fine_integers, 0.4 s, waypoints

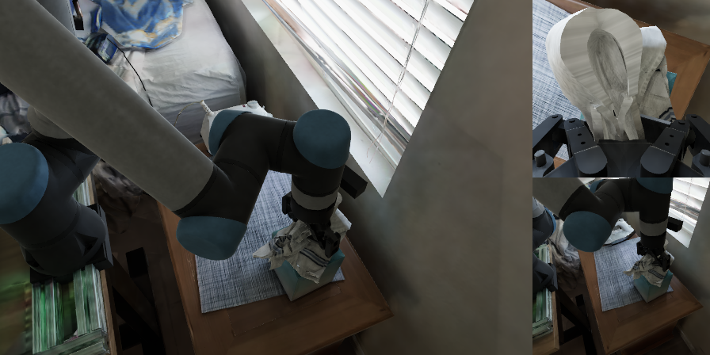R 449 -187 168, 3 1 -100, 29 -96 0, 14. Camera 247 -465 788, 23 56 -79, 92 -38 0
44939,-18724,16778,-30982,-4594,-469,1382

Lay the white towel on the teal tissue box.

44174,-18472,16780,-30976,-4595,-491,1265
